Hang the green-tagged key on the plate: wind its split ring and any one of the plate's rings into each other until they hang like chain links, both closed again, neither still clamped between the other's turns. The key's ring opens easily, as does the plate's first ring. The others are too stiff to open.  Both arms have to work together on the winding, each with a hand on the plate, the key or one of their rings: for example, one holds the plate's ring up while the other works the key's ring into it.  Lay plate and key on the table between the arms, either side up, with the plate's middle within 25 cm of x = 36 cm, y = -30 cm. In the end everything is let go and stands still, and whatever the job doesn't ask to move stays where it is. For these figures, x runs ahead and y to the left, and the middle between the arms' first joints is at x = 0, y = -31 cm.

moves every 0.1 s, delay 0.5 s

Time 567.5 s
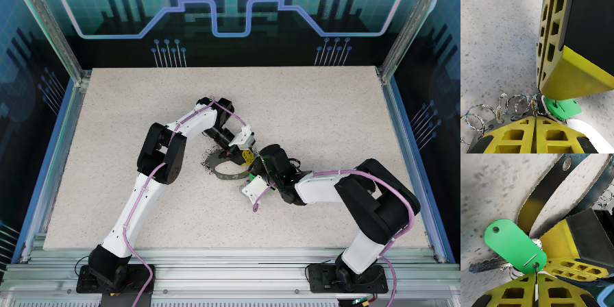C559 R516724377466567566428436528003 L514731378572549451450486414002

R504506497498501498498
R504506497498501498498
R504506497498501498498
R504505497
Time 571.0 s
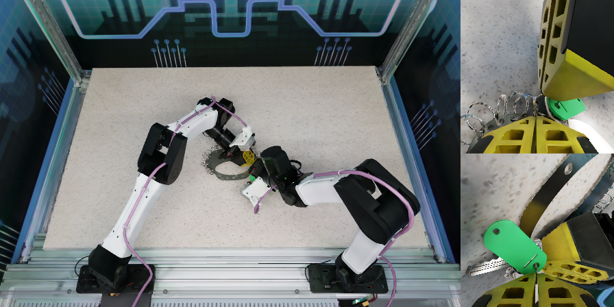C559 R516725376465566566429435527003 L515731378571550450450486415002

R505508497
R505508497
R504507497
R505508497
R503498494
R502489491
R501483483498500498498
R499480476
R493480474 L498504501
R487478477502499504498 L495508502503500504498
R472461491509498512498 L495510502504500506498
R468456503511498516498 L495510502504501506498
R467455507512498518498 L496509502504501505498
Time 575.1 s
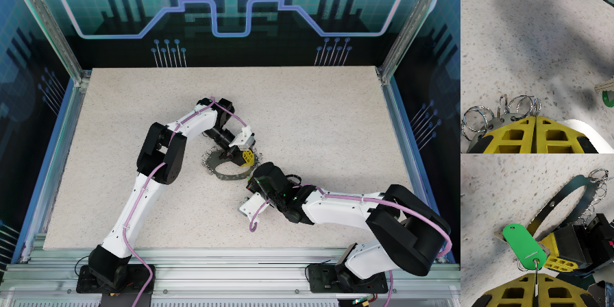C559 R514718361467568565427438529003 L515731378572549451450486414002

R502503499
R498500501
R493498504
R492500508
R491504512
R496512512
R499515513
R502512516
R502511517
R502512516
R502514515
R501513509498498498498
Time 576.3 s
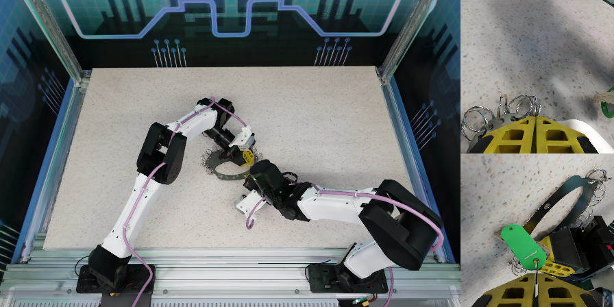C559 R512719363468569565427438529003 L515731378572549451450486414002

R501514507497497498498
R500511508498497498498
R502509511
R500506509
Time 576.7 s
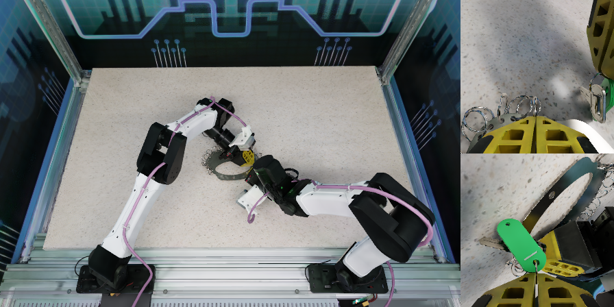C559 R514720368468567567429437530003 L515730378572549451450486414002

R499504509
R499503510
R500504513
R500504512
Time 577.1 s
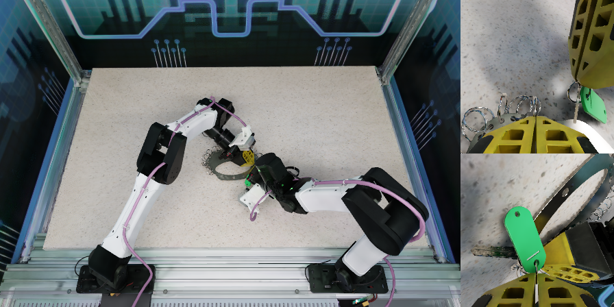C559 R515724370469569565427438530003 L515730378572549451450486414002

R499504509
R498503506
R497504505
R498504504
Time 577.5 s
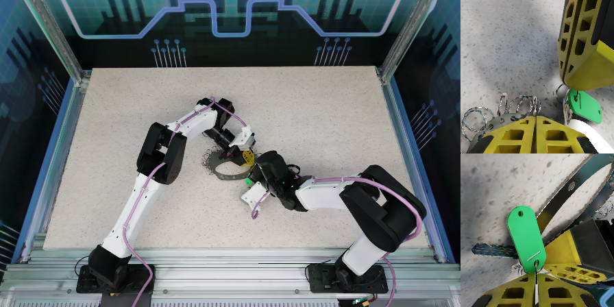C559 R516724372468569565427438530003 L515730378572549451450486414002

R498504504
R498504504
R499503503
R499501502
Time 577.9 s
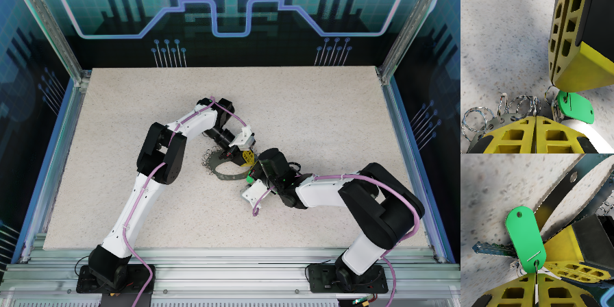C559 R516724373468569565427438530003 L515730378572549451450486414002

hold
hold
hold
hold
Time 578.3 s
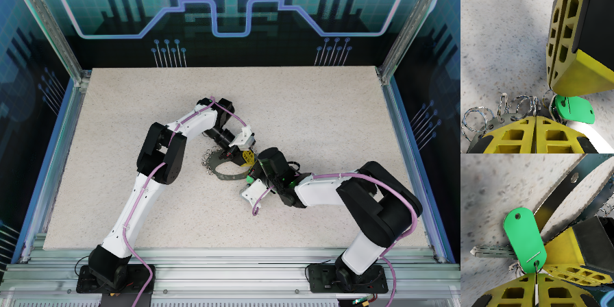C559 R516725374468569565427439529003 L515730378572549451450486414002

hold
hold
hold
R501501501
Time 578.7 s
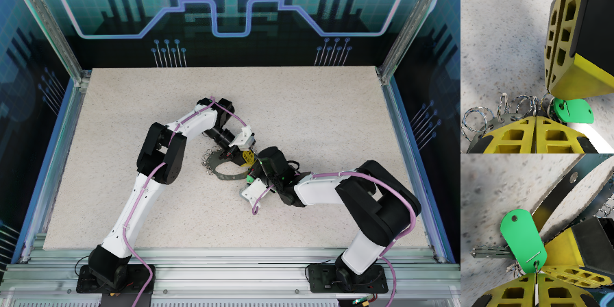C559 R516725374468569565427439529003 L515730378572549451450486414002

R502501501
R502501502
R502501502
R502501503
R503501503
R503501502
R502499502
R502499502
R502499502
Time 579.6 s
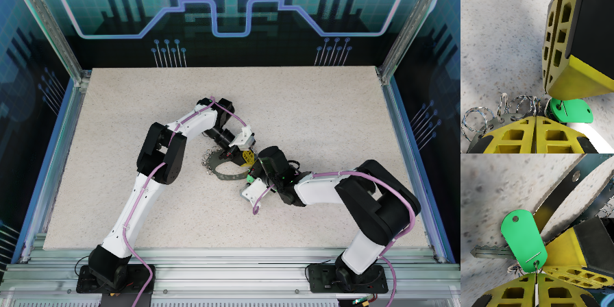C559 R516725375468569564427439529003 L515730378572549451450486414002

R502499502
R502499502
R502499502
R502499502
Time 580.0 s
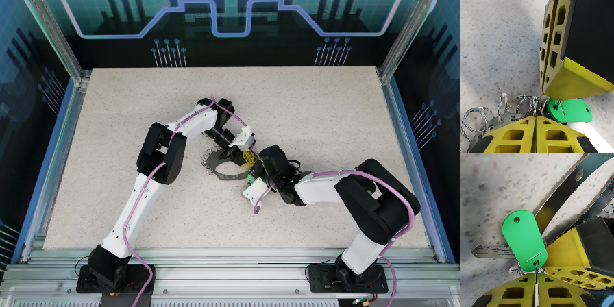C559 R516726375467570564427439529003 L515730378572549451450486414002

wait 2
L500500500502501503498
L500500500504502506498
R501499501 L500499501505502509498
R501498501 L499499502507502511498
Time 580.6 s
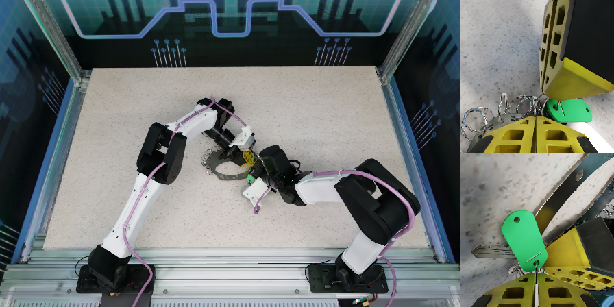C559 R516726375467570563427439529003 L515730378572549451450486414002

L499499501508502513498
R501500498 L500499499508503514498
R501500498 L500499499508503515498
R501500498 L500499499507503515498
R501500498 L499500499505502512498
R501500498 L499501499503501509498
R501500498 L498504499502501507498
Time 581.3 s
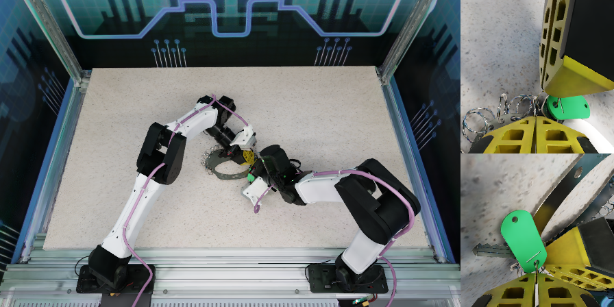C559 R516725376467569564427438529003 L514730379568555452450487414002

R501500498 L498503499502500506498
R501500498 L498504499502501506498
R501500498 L498504499501501506498
L498503499501501505498
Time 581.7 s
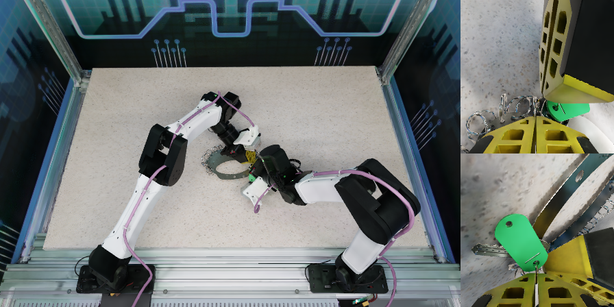C559 R517725376467569564427438529003 L515729379562564454449488415002

L498504499500500503498
R501500498 L498505499
L499505499
R501501498 L499505499
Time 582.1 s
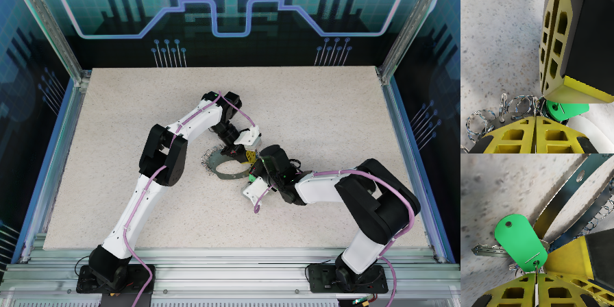C559 R517726376467569564427438529003 L515729379561565455450488415002

L499505499
L499505499
L499505499
R500500499 L499505499
